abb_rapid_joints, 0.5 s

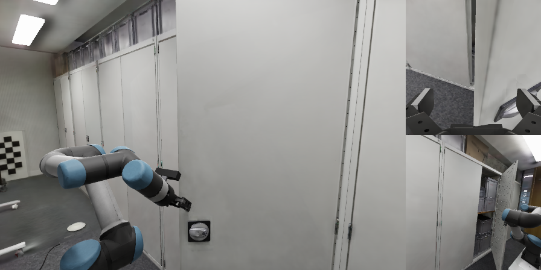R joints -267 -137 129 -64 -45 -115, 313 -105 343, 69 25 -68, 34 -94 0, 85. Camera -153 -727 728, 69 71 -14, 72 -69 0
MoveAbsJ [-267.4,-136.6,128.7,-63.8,-45.4,-115.1], vmax, fine, tool0;
g_MoveTo 84.9;

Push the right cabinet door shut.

MoveAbsJ [-232.3,-133.7,141.0,-118.6,-42.5,-58.0], vmax, fine, tool0;
g_MoveTo 85.0;
